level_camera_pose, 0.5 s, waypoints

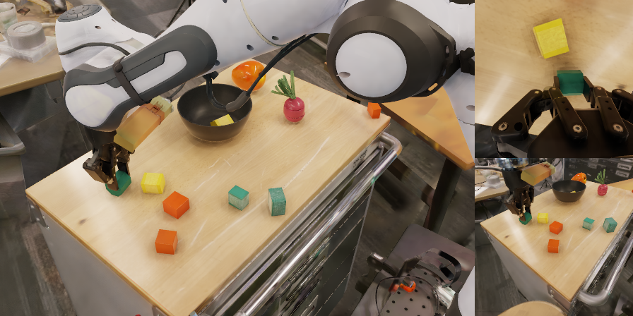R -236 653 680, 2 100 0, -38 0 -92, 37. Camera 686, 0 66 75, 100 0 0
R441663420502600500462500408037

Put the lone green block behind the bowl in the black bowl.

R440665421500600499462499408000
